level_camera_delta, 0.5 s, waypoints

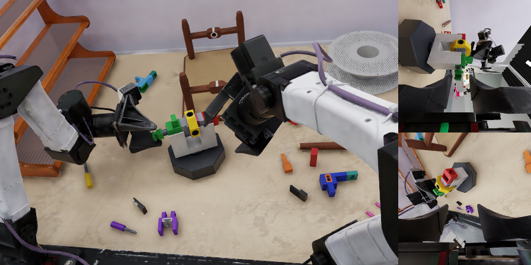R -33 543 497, -35 78 53, 68 60 -42, 77. L -193 579 553, 100 0 -6, 0 -100 2, 46. Camera 701, -12 73 68, 99 16 0

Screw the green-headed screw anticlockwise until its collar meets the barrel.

R500500500500500500499 L500495500538496509501
